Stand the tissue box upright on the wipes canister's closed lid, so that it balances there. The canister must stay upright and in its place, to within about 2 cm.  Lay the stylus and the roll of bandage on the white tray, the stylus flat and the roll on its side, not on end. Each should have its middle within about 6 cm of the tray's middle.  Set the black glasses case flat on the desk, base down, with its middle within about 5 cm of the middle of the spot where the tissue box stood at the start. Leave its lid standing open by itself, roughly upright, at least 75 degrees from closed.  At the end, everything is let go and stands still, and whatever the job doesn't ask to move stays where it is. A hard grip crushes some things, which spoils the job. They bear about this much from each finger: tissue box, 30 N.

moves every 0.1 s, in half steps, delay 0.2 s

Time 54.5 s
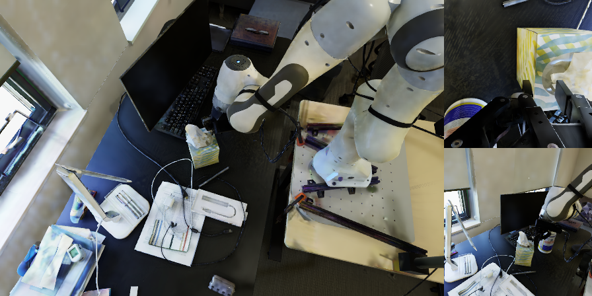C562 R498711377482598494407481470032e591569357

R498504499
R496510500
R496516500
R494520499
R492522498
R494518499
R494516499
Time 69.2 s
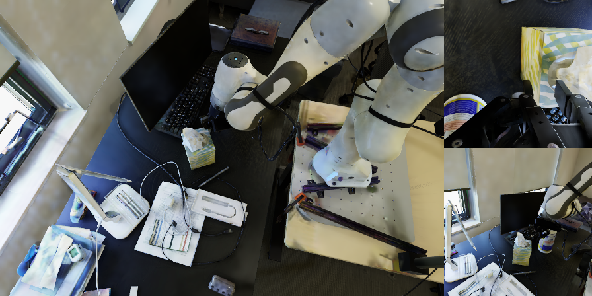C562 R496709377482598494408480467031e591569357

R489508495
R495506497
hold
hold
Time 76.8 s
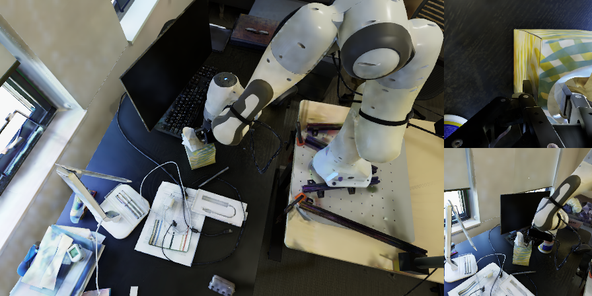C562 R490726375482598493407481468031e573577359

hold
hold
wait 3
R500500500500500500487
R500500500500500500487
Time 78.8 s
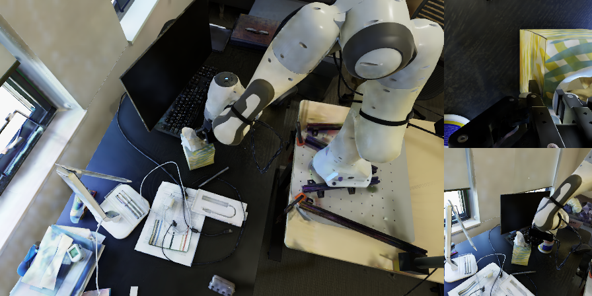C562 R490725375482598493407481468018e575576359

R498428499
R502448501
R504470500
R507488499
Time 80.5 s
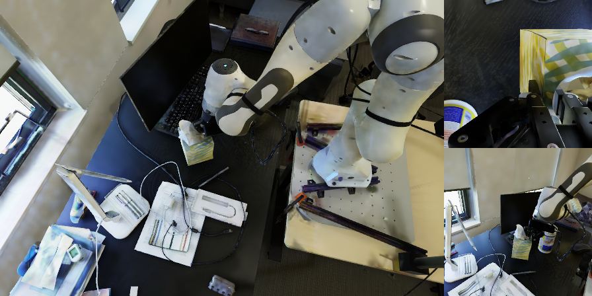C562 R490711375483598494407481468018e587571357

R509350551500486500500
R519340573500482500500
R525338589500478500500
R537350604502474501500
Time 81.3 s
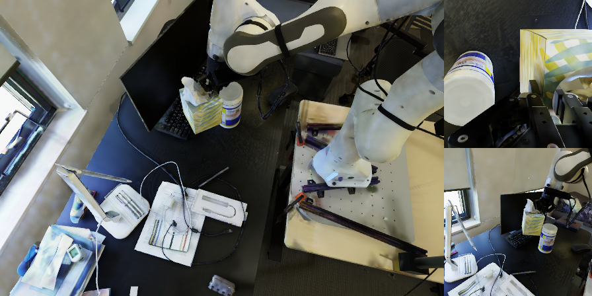C562 R499669397486599491413483453017e612566357

R588466637503474499500
R583500621503476499500
R574522601503478499500
R549540569503480499500
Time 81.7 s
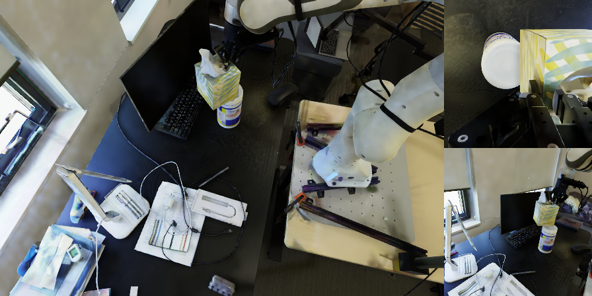C562 R514661417487599490418484445017e618567358

R529554547503484499500
R508560526503486499500
R493560519504490500500
R485554517505492503500
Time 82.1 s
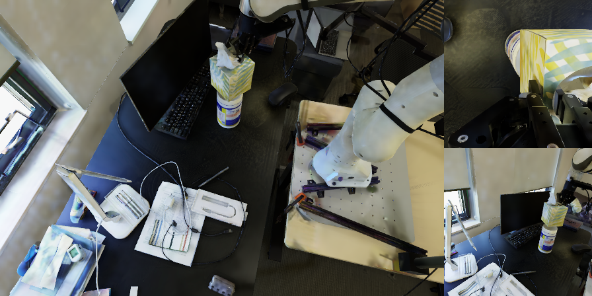C562 R522666425489599489421485441017e619567359

R483548517505492503500
R483534517505494504500
R482522516505494504500
R482514516502494505513
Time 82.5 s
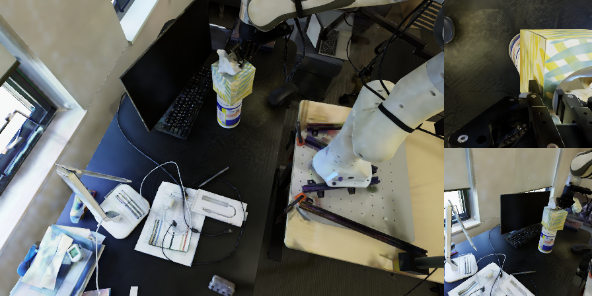C562 R523672425491599489421486440017e617567360

R482512516502494505513
R482510516502494505511
R482510516502494505500
R485512513
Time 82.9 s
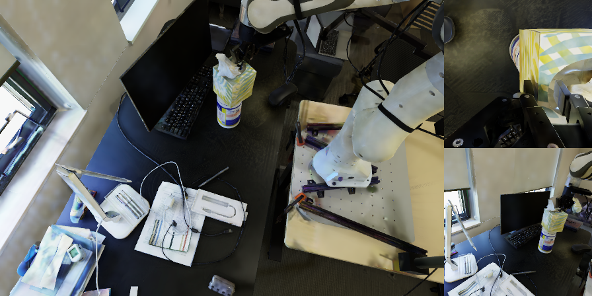C562 R522672425490599490422486439030e616567360

R489510510
R492506507
R494500504
R496496500
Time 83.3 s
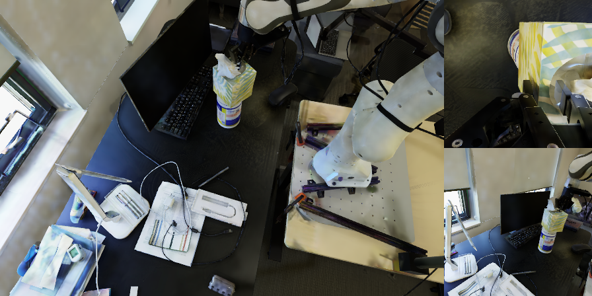C562 R521674427489599490423485438030e614567360

R498496499
hold
hold
hold
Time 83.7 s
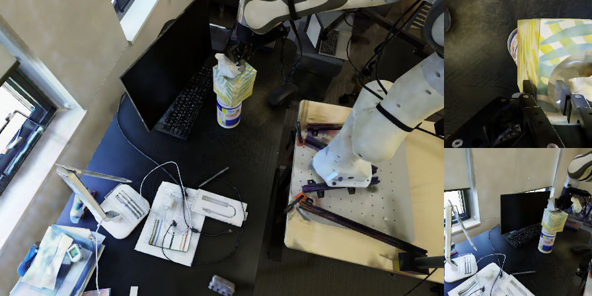C562 R520674427489599490424485437030e614567360

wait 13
R505494494
R510490489
R512480488
R517470488
R517452492
R517438497
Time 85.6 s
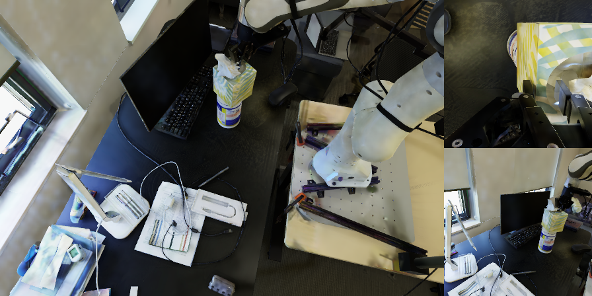C562 R521672426489599489424484437030e615567360

R528412502
R535390505
R557404487505498498500
R573426468505494498500
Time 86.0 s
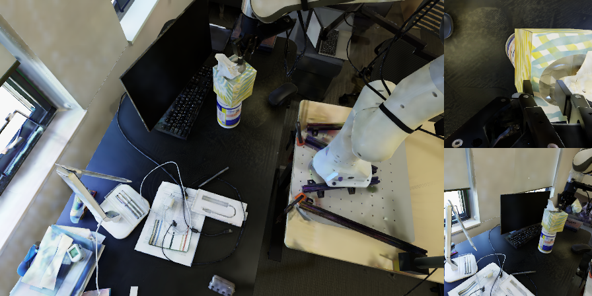C562 R524662425488599488424483437030e622567357

R582468419506490496469
R586500379506486496469
R561532347508478497472
R535552335509472500482
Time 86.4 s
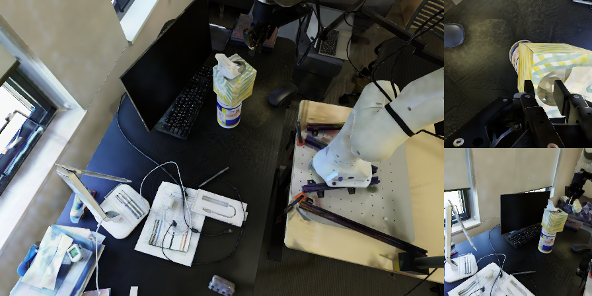C562 R534652417491599488427485434018e633569351

R497568337509468500491
R460578344511464501500
R424584356510460502500
R400588365508460502500
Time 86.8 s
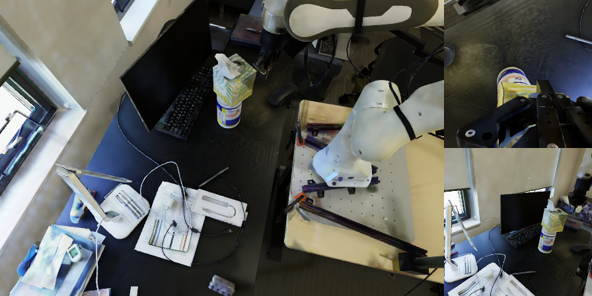C562 R536660393495599489438489422000e643572346

R381594382506460501500
R367602398505460498500
R354610416504460497500
R343616430504460497500
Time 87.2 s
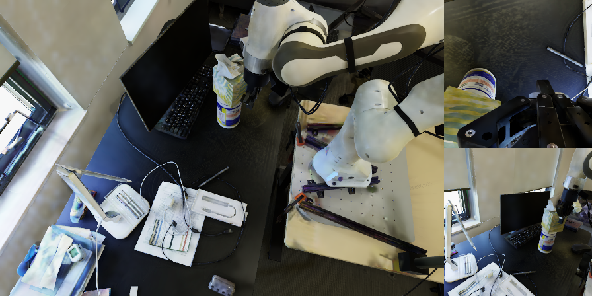C562 R523672373496600493456492411000e636570350

R331618447504460497500
R324622457504460495500
R317626467504460495500
R314630472504460497500
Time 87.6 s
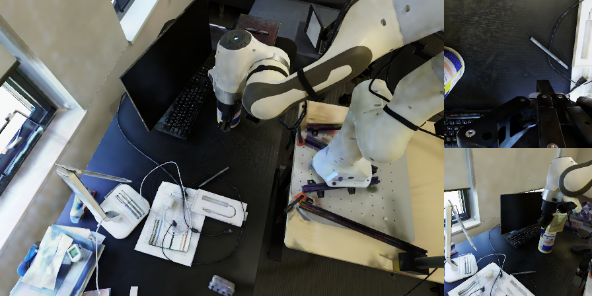C562 R503686363498600495473495404000e610567353

R312634476503460499500
R313638479503462499500
R320640479504462500500
R326640480504464500500
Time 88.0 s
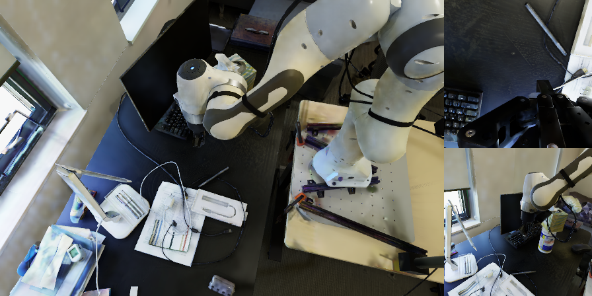C562 R480703359500600497491497401000e581574354

R352632486505468503500
R374624490507472503500
R405604495507476503500
R424586497507480503500
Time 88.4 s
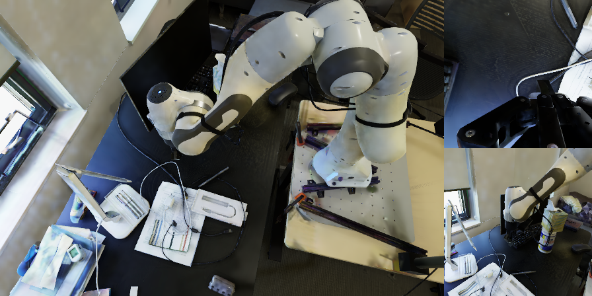C562 R461721356502600497504497400000e559587354

R441566499505482504500
R450552499505484504500
R462536500505488504500
R471524500505490504500
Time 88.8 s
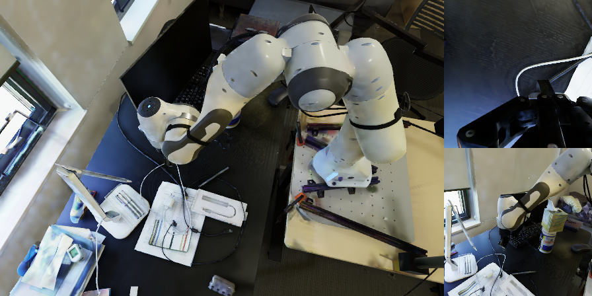C562 R454732355502600498510497401000e550596354

R478516501505492504500
R480512500505492504500
R482510500505492504500
R485512499505492504500
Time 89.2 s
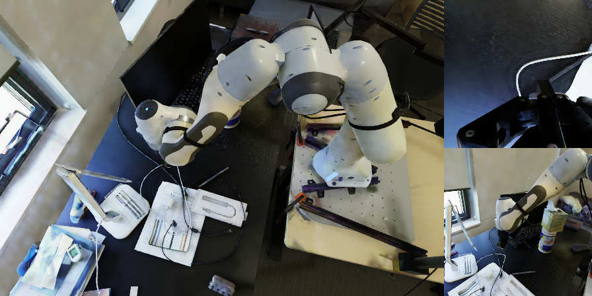C562 R452733355502600498511498401000e548599354

R487512499503494504500
R491510500504496502500
R495506502
R496500503
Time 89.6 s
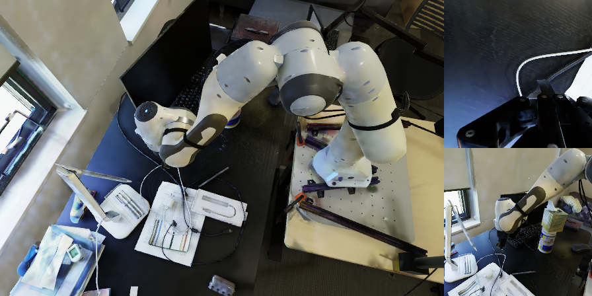C562 R451735355501600499514499401000e547600354

R498498504
R500496504
R503498504
hold
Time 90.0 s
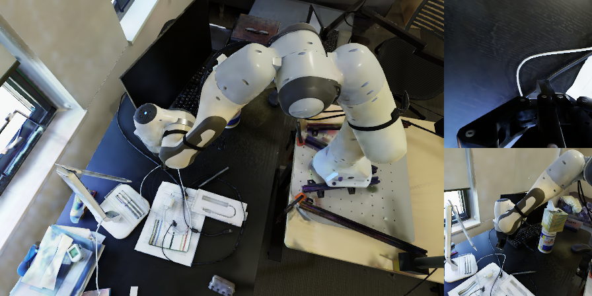C562 R450735355500600500514500401000e546601353

hold
R504498497
R504498497
R503498499
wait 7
R504516497
R504534497
R504554495
R503568495
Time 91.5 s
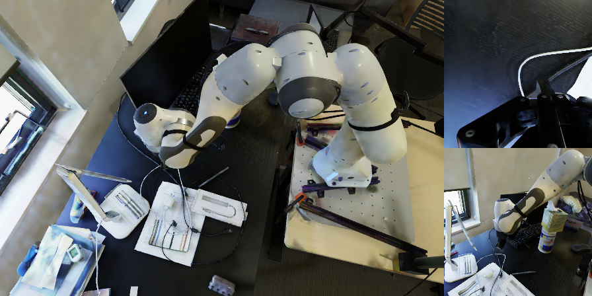C562 R450735355501600500514500401000e546601353

R496568494
R494562495
R489550495
R486540496
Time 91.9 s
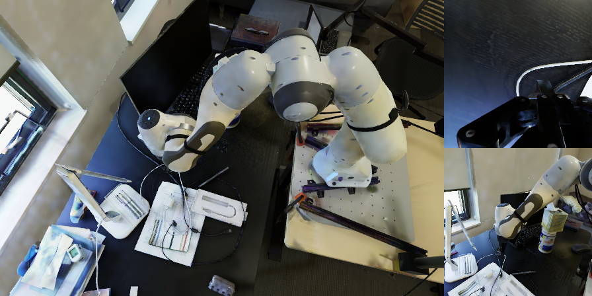C562 R453744355502600500515500401000e544604353

R493528497
R501522498
R516516499498504504500
R529512500498506504500
